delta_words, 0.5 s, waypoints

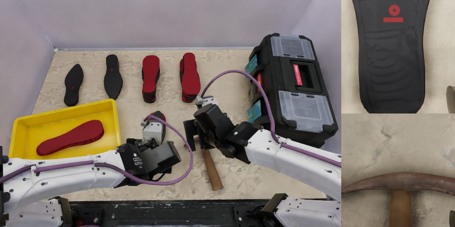R 116 630 249, -14 83 54, 97 1 24, 90. L -67 649 180, 1 82 57, 100 3 -6, 90. Camera 694, 0 87 49, 100 0 0

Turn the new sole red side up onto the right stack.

R left 1 up 69 away 17 tipaway 2 ccw 3 tipleft 13 open 1 L right 2 down 12 away 5 tipaway 2 ccw 1 tipright 1 open 1
